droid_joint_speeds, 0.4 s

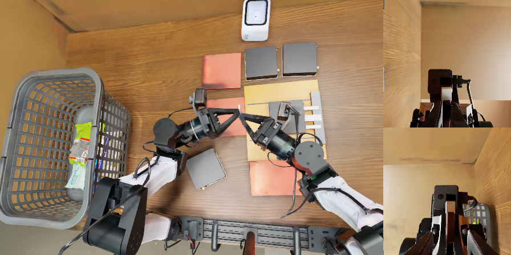R joints 33 91 23 66 -20 91, 309 18 201, 60 80 0, 0 0 -100, 29. L joints -11 95 28 66 57 -88, 324 41 201, 37 -93 0, 1 0 100, 6. Camera 145 -11 858, 21 24 -95, 4 -97 -24

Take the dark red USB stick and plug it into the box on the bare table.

[-0.15, -0.27, -0.31, 0.03, -0.17, -0.04, 0.71, 0.00, 0.00, 0.00, 0.00, 0.00, 0.00, 1.00]
